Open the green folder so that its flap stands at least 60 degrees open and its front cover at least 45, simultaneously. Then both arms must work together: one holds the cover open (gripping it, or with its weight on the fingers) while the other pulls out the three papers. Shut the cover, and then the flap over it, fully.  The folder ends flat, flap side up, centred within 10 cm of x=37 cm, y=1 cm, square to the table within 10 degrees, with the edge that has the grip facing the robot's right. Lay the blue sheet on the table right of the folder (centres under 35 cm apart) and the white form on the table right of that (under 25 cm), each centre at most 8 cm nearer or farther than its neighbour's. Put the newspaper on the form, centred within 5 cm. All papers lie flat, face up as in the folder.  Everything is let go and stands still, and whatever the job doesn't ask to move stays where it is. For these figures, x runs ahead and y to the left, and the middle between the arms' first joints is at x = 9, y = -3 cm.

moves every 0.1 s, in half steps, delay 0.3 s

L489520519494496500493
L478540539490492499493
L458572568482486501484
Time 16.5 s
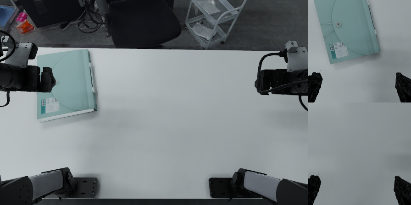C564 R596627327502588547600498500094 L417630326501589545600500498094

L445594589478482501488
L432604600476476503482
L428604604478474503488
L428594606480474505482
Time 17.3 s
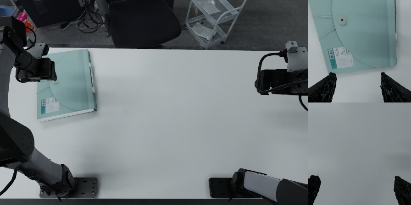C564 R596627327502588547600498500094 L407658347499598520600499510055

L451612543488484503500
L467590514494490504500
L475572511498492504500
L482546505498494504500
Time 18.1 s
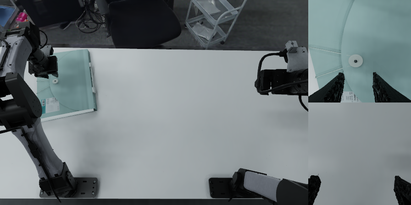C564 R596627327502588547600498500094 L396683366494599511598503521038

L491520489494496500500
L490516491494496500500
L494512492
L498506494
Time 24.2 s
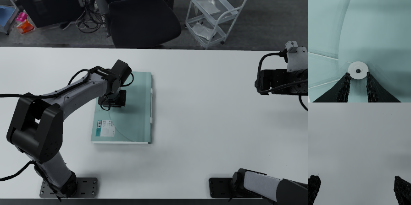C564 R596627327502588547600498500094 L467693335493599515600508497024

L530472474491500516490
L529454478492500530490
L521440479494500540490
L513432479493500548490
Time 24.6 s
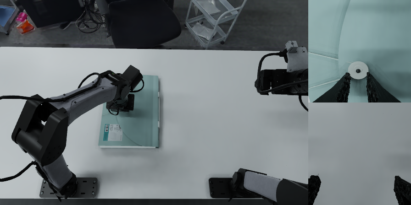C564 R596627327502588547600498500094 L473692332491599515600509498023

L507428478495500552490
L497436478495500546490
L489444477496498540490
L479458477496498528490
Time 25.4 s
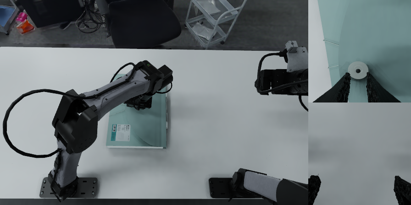C564 R596627327502588547600498500094 L482682332465593514593536498023

L477474483495502516490
L479476485495502514490
L481480487495502512490
L487486489496500508490
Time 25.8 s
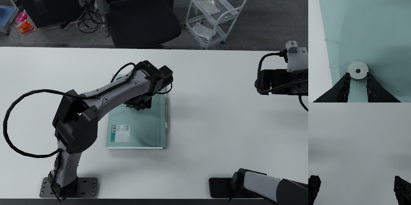C564 R596627327502588547600498500094 L481681332463592514593537498023

L493490490
L498496492
L502500492
L504500494
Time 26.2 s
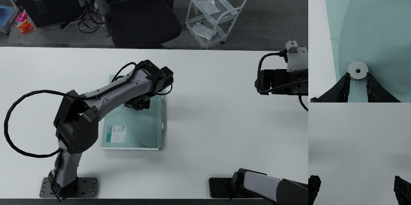C564 R596627327502588547600498500094 L478679331458589514590543497023

L504500494
L504500494
L504500494
L504500496
L504500496
L504500496
L504500498
L504500498
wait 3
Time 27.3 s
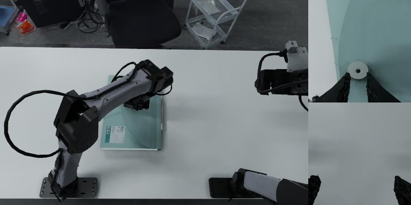C564 R596627327502588547600498500094 L478678330457589513590544497023

L502500500500502498518
L502500500500502498518
L500500502502502498515
L498498508
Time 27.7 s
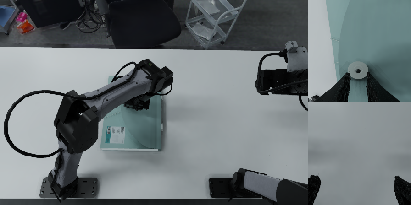C564 R596627327502588547600498500094 L478678330457590512590543497024

L497496510506502502500
L497496510506502502500
L496470508506502502500
L494444504506502502500
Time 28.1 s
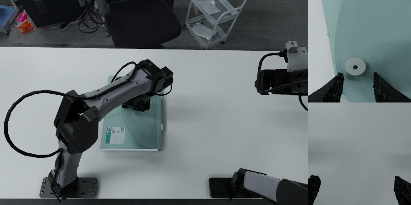C564 R596627327502588547600498500094 L479679329459591509591542496040

L470442504508500468486
L444452505510498438486
L422472505511498410478
L428486526514496393485
L466514536519502383481
L498528540521510379488
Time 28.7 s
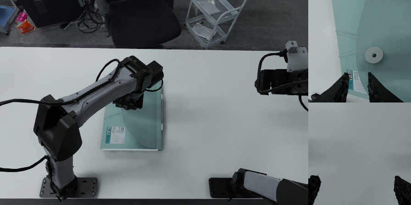C564 R596627327502588547600498500094 L468671326477597510597523500019

L536542538525514377500
L560542540529514373500
L588534539535514382500
L600518540536512390500
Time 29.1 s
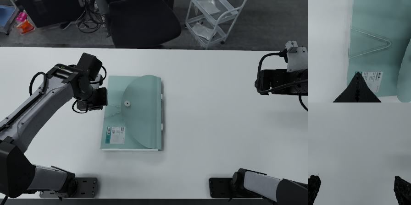C564 R596627327502588547600498500094 L455676325520597512597478511000

L622488543537510422500
L634470542529508448500
L642432538524506467500
L636410532517500475500
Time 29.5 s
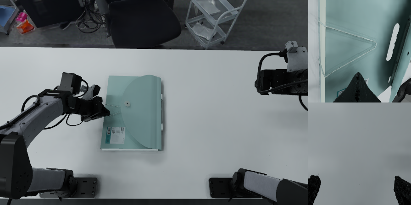C564 R596627327502588547600498500094 L464687324564575517575434510000

L626394531511494481500
L628374539515490485500
L638380542515490485500
L644400534511488487500
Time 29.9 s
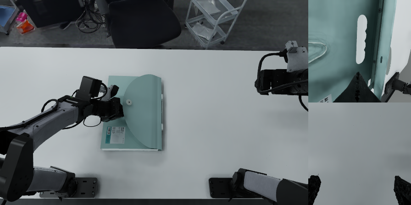C564 R596627327502588547600498500094 L484683324573566515567425503000

L644440530507488490500
L646474530502486492500
L638500532502486492500
L630506536507486488500
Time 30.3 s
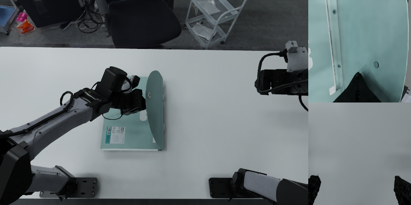C564 R596627327502588547600498500094 L506668325575563518565424497000

L606500538509488486500
L588492539511490485500
L532484544508492500500
L483484547505496516500
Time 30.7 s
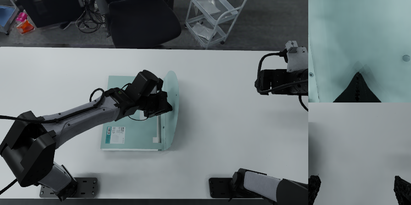C564 R596627327502588547600498500094 L525672324573567517568426501000

L429500548495502544514
L387530548488508569506
L382566539481510589529
L391596518474514601524
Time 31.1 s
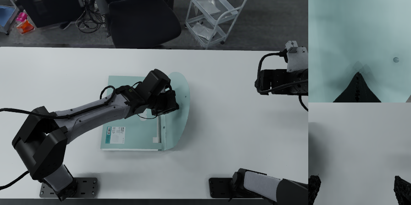C564 R596627327502588547600498500094 L529670326569570518571429501002

L406614501470516602540
L410614495470516600527
L426588490477514581523
L439564488482512563511
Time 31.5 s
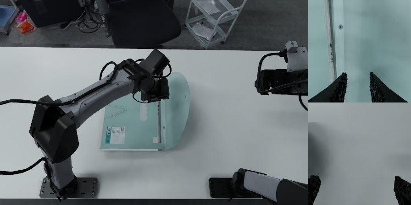C564 R596627327502588547600498500094 L515674336539591512592461503038

L455538487490508541505
L472522496495504524500
L484520499497502514500
L494520502497500510500
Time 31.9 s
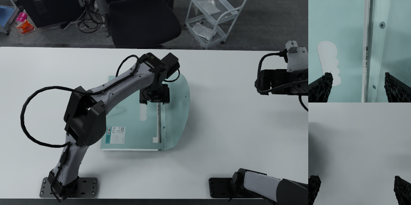C564 R596627327502588547600498500094 L505685335501600500600499498068

L498520504498500506500
L500520504
L500520504
L502514502
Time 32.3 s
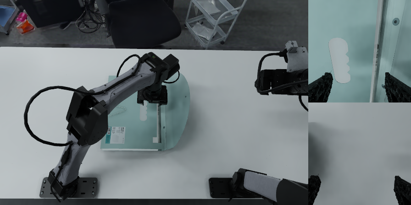C564 R596627327502588547600498500094 L503685335497600500600503498068

L502506502
hold
hold
hold
